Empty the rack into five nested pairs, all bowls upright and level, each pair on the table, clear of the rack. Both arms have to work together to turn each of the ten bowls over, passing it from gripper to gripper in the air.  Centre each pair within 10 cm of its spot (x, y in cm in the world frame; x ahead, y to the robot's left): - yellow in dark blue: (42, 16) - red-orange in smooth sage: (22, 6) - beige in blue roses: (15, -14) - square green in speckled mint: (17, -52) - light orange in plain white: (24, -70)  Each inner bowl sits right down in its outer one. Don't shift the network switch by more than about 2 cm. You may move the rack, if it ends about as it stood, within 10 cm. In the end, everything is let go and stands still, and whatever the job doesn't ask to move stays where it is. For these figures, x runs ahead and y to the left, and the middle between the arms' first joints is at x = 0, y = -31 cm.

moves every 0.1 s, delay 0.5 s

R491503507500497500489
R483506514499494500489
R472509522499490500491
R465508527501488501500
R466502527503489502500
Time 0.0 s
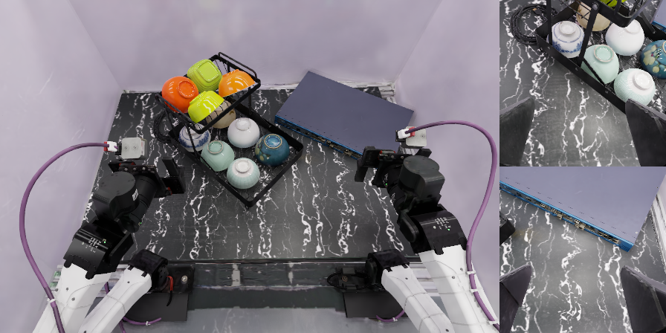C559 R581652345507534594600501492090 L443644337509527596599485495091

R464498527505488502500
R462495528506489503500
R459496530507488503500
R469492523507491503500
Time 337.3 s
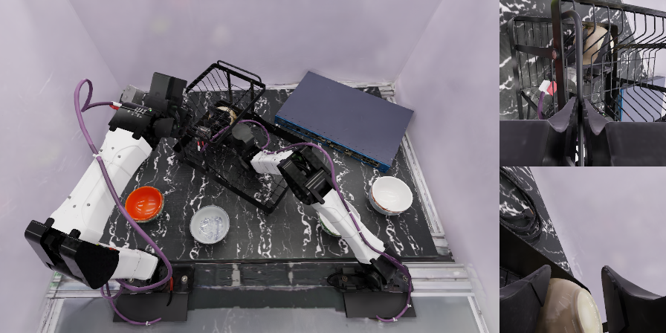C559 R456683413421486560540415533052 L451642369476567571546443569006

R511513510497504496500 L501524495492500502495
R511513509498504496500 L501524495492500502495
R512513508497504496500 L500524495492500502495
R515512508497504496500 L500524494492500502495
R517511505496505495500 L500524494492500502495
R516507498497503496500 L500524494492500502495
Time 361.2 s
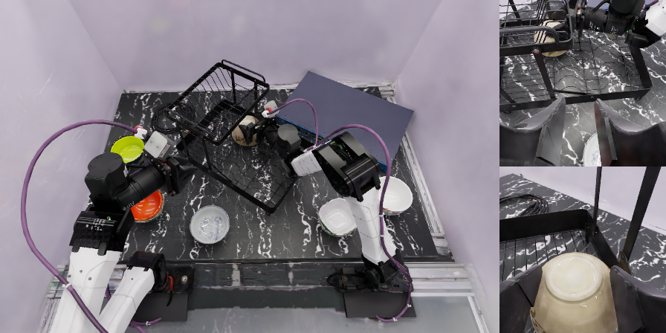C559 R493683407437493577578501563068 L462640336565521573575498434030

R503498500499501499484 L511500501506498497500
R503493499499501499484 L511500500506498497500
R504487497 L511500500506497497500
R505480495 L511499499506497497500
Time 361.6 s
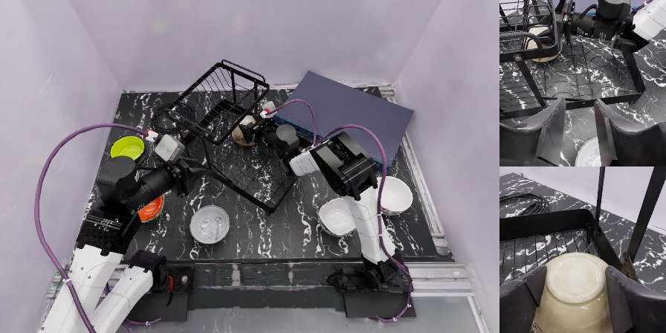C559 R492684407437492577577501564059 L468641336568519571573498431030

R507477491496501502490 L510499499506497497500
R509474486494501506490 L509499500506497496500
R511466475491502513490 L508499500506497496500
R512459468488503520490 L509499499506497496500
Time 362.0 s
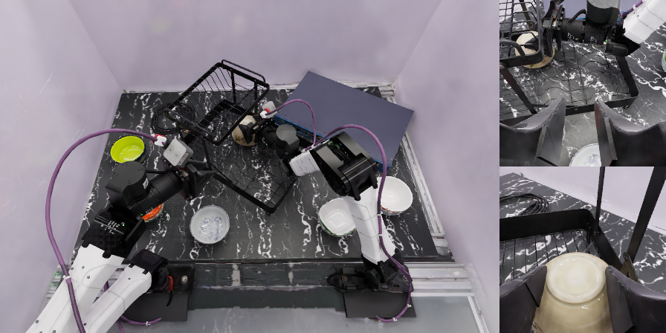C559 R492684407437492577577501564059 L472642335570517570571499430030

R512452462485503525490 L510499498506497496500
R509447459485503528490 L510498497506497496500
R506442457486502531490 L509498497506497496500
R506438458488503532490 L508498498506497495500
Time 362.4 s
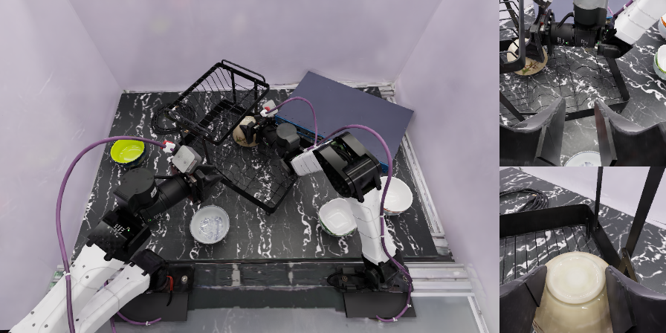C559 R494683406438497578578503563059 L478643332572513568568500427030

R508437459488504533490 L508498497506497495500
R509438459488504533490 L508498497506497495500
R510441458488504534490 L509497495506497495500
R511445458487504534490 L508497496506497495500
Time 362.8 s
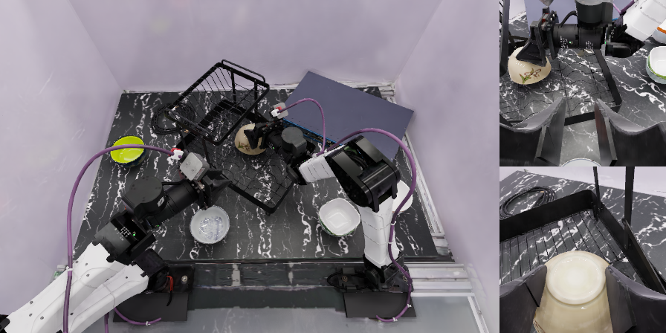C559 R498680396442504581579524556059 L483643330574510566566501425030

R511448457487504534490 L508498496506497495500
R512450458486504534490 L508499496506496495500
R512453458486505534490 L508500495506496496500
R512456459486505534490 L508500495506497496500
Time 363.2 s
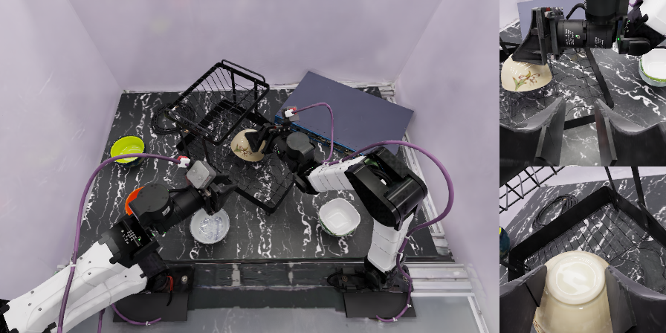C559 R499671384445504583573550546059 L487644327576506565565502424030

R513461461486505534490 L506500497506496496500
R513465463486504533490 L505499497506496496500
R512471474490504527490 L502499499505496497500
R511472477492504525490 L501498500505496498500
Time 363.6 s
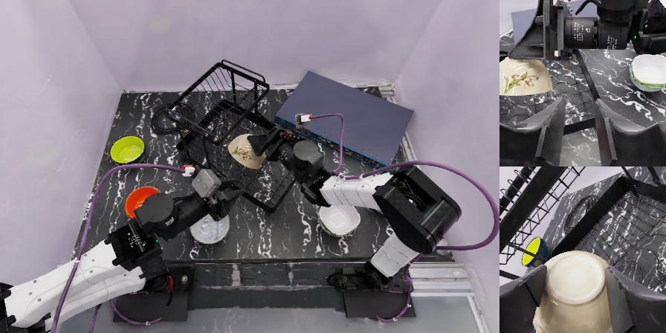C559 R502662371447505585561572534059 L491644323578502563563502422030

R510473479493503524490 L499499502505496498500
R511474478493503523490 L500501500504496499500
R510473481495502521490 L500503500504497500500
R510473485496502520490 L499502500504497500500
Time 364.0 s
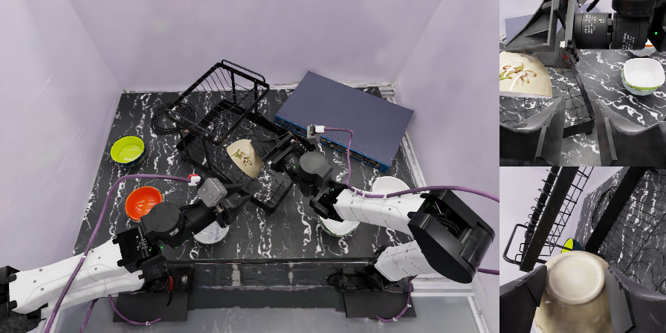C559 R503655360450505586543588520059 L495644320579498561562502421030

R509476487497502518490 L498502502504497500500
R509480487497502516490 L498503501503497500500
R508480486498501516490 L498503501503497500500
R508479486498501516490 L498504501503497500500
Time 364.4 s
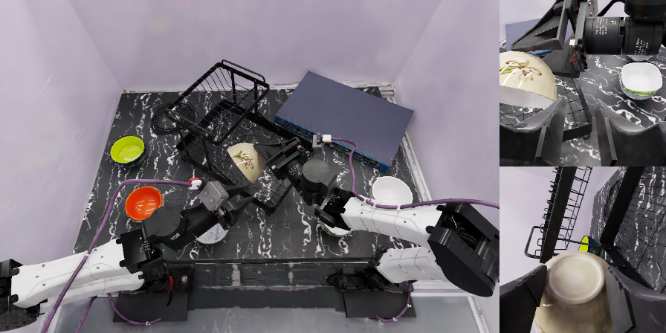C559 R504652354452507587531594510059 L496644319578495562562503422030

R508478487498501516490 L498504501503497500500
R508478488499501515490 L498504501503497500500
R507480491500501514490 L498504501503498500500
R507482494501501512490 L497504502503497500500
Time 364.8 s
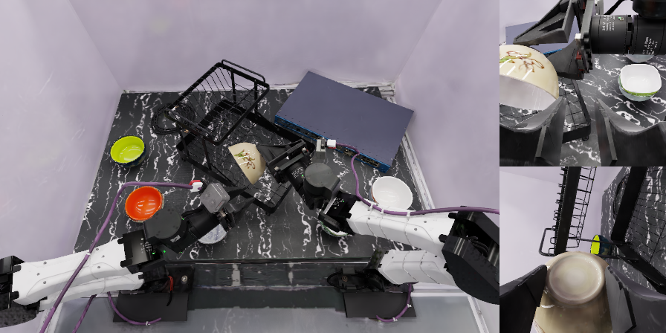C559 R505650352453507588524597505059 L497643318578494562562503422030

R506483495501501510490 L497504503503497501500
R506483495502500510490 L497503503502497501500
R506483495502500509490 L497503502502498501500
R505483495503500509490 L497503502
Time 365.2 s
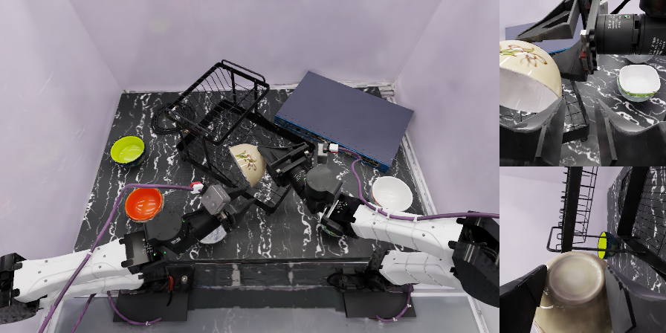C559 R506649349453507588517598501059 L498643318578493562562503422030

R502484497503500507490 L498502501
R500488499502500505490
R499493500501500503490 L499498500
R500497500 L499498500
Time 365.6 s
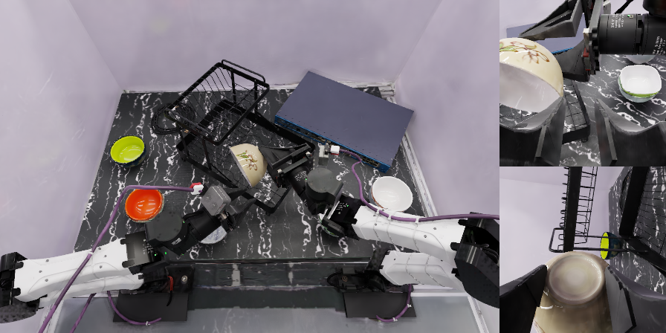C559 R507648348454507588515599500059 L497644318578493563563504422030

R500498500
hold
hold
hold
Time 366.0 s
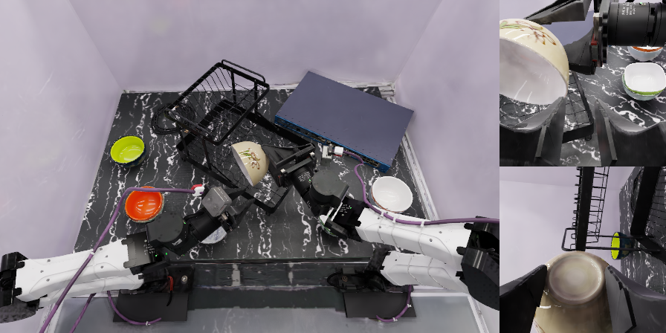C559 R507645348454503589509600501059 L497645318577493563564506423030

hold
L501500508501502499500
L501500516501503499500
L505499520502505498500
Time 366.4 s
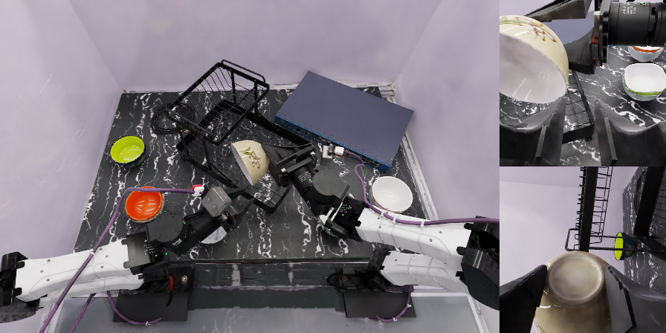C559 R507644348454502589507600502059 L497645318577493564564506423030

L511498515502508497500
L517498506501510498500
L517496501501509498500
L513492499501506497494
L509490499501504496494
L505486500502503495495
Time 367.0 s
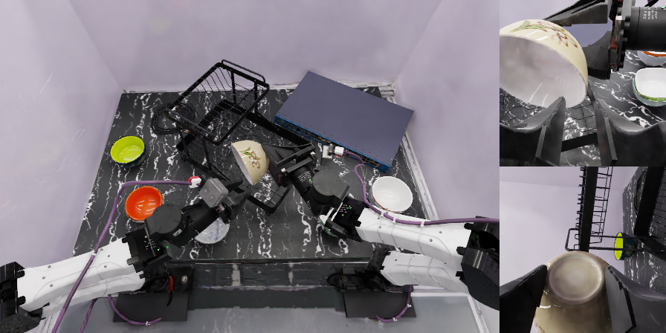C559 R507644348454502589507600502059 L495644324575491565566506425030

L503487500501502495500
L502489500501502496500
L502491500500501497500
L502491500500501497484
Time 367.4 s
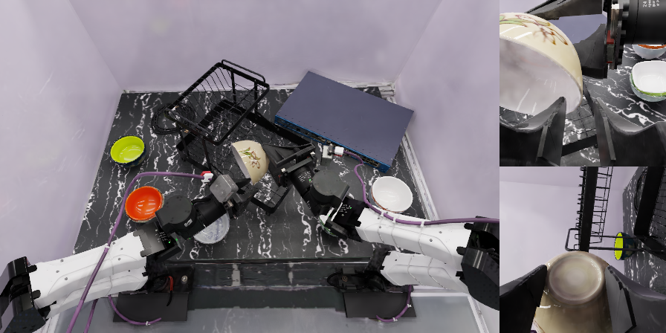C559 R507644348454502589507600502059 L500648326580495560561507421027

L501492500500501498484
L501492500500501498489
L502493499
L502494499
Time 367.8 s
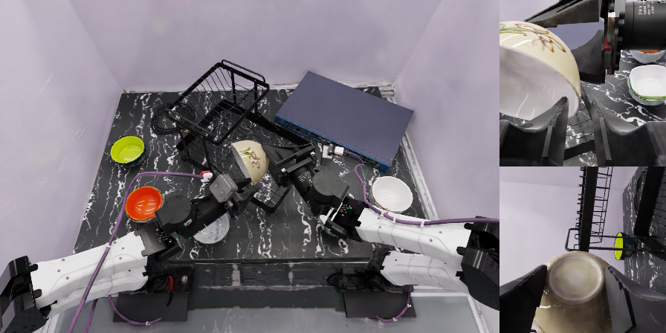C559 R507644348454502589507600502059 L500647326580493559560507420024

L501496500
L500498500500499500493
L499499500500499500493
L500500499
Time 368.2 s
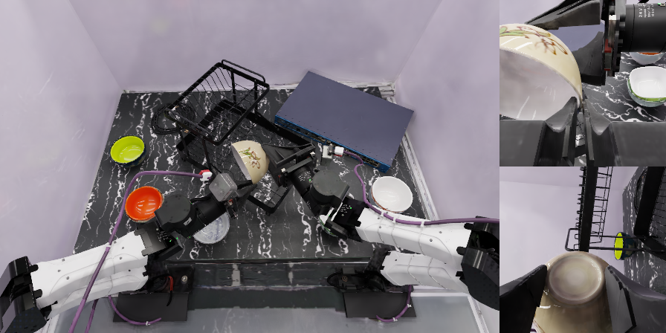C559 R507644348454502589507600502059 L501646326580492559559507420007

hold
hold
hold
hold
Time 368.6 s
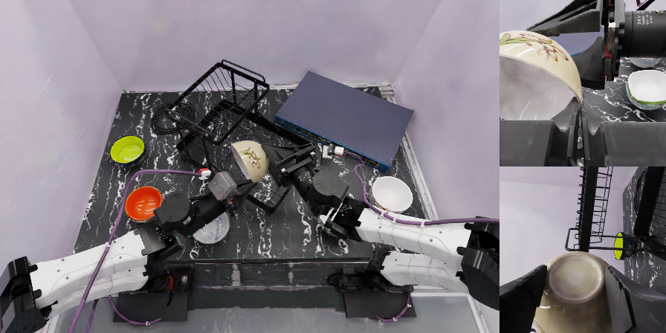C559 R507644347454502589507600502059 L501645326580491559559506420003

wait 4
R500500500500500500515
R500500500500500500515
R500500500500500500514
L500496500
L500496500
L500496500
L500495500
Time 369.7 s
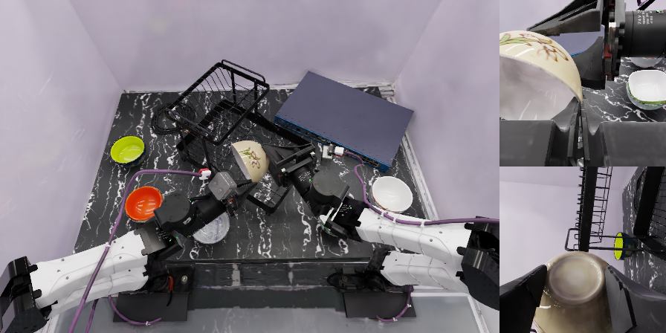C559 R507644347454502589507600502065 L501646326580492559559506420003

L500496500
L500496500
R502501502500500499515 L497496498
R504501503500500499515 L494497497
R509500504502498493511 L491500495498500506498
R514500505505496487500 L489505494495501514498
R520501505507495480486 L489514492491501522498
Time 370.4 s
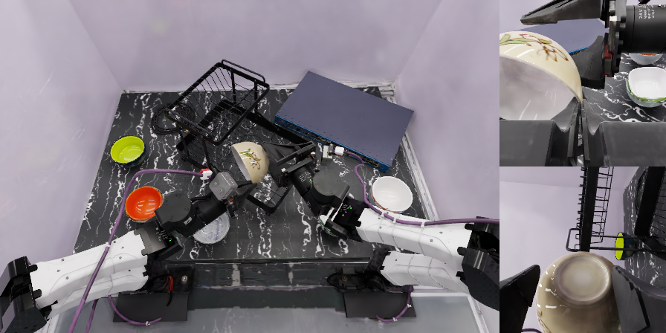C559 R507644347454501589507600502073 L501646326580493559559506420003

R520506503507494475486 L488519491490501526498
R518511500506492471461 L486530489489502530498
R517513498506492469471 L483538488488502533498
R518513497506491468479 L481542488488502534498
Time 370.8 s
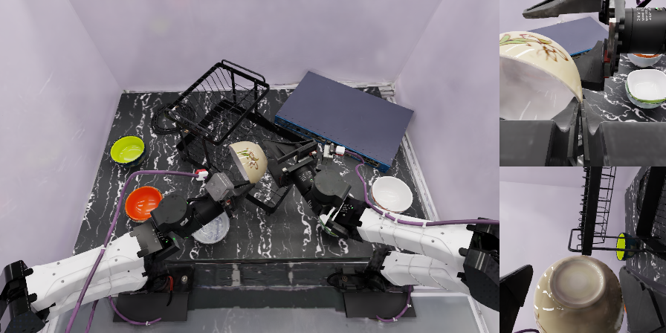C559 R509642348454500589507600504088 L499644325580493559559506420003

R519513495506491468500 L480541487488502533498
R520513494506491468500 L478541486488502533498
R521514494506491469500 L476539485488502533498
R521515492506491469500 L475536486488502532498
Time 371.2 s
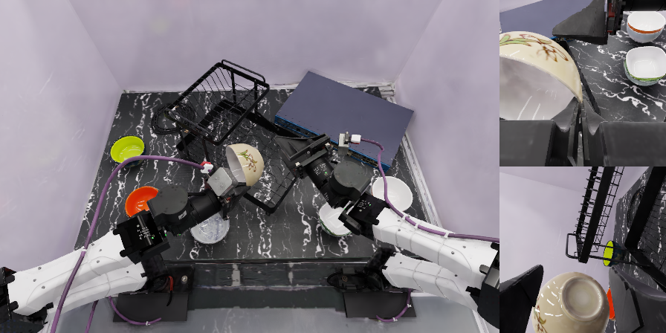C559 R517639350452499588522597513057 L497644323581512558557509418003

R522515491506491469500 L473535486489502532498
R522514490506491469500 L472534486489502532498
R523512489506491470500 L471533485489502532498
R524512489506491470500 L470532485489502532498
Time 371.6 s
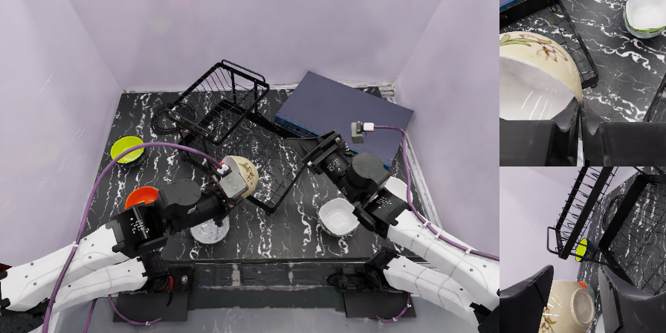C559 R525638350449503586544587523046 L493652318576540552551513415003

R525513488505491470500 L469530486489502532498
R525513487505490470500 L467529486489502532498
R524514486505490471500 L467528485489502533498
R524514484505490471500 L466527485489502533498
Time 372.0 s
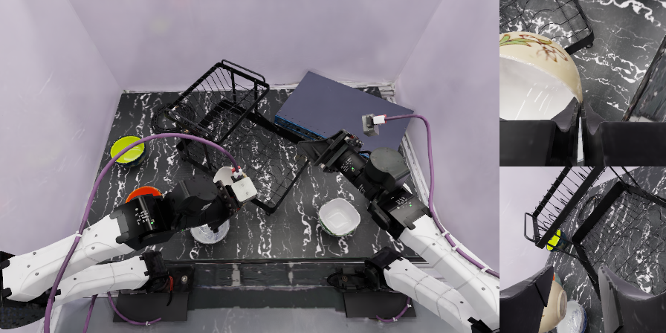C559 R533637349446508584562571533046 L488659314564564544545515412003

R523514483505490472500 L466526485489503533498
R515513487502491479500 L470520489492501526498
R513512488502492480500 L470518490493501525498
R511512488501492482500 L472515491493501524498
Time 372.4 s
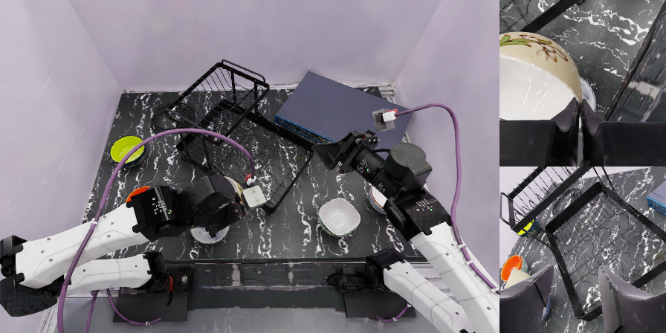C559 R541636347446512583574553541046 L484665310549580535540515410003

R513510489502493483500 L473514492493501524498
R510510491500495487500 L474512493495501521498
R507509491500495489500 L474511493495501519498
R505508491499495490500 L474508493496501518498
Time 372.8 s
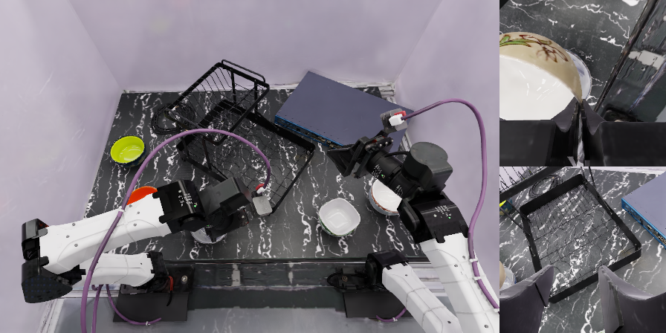C559 R550636344445517582582529549046 L480672306528593524533514407003

R507507492500495490500 L475509495496501519498
R508506492500496490500 L476510495495501519498
R508506492500496491500 L475509494495501519498
R506507492499496492500 L475508494495501518498
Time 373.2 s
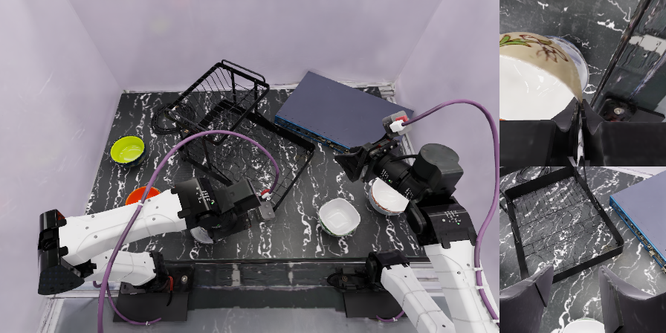C559 R554637341445521581584515553046 L478675305517597519531513406003

R504506494498496494500 L475505495496501516498
R501506495497496496500 L475503495497501515498
R499506496496497498500 L476501495497501513498
R499507496496498499500 L476501495498501513498
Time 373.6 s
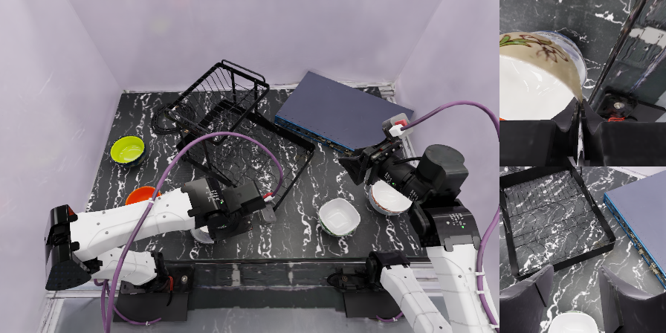C559 R556637340445523581583506555046 L478677304510598516529512405003

R499507497496498499500 L476502495498501513498
R499506497496498499500 L476502495498501513498
R499505498496498500500 L477502496498500512498
R499504499497499500500 L480501496498500510498
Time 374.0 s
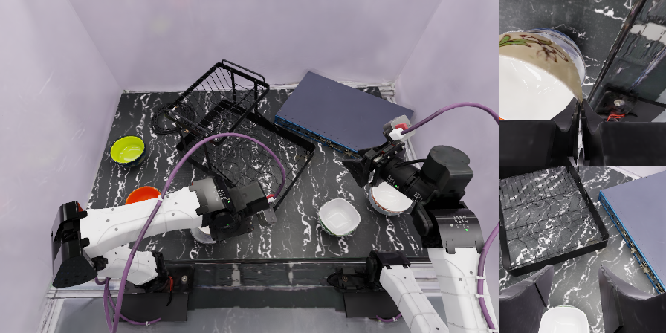C559 R558637339445524580583500556046 L477678304506599514528512405003

R500504500 L485500497498500507498
R499503500 L489500497499500505498
L493500498499500503498
L497501499
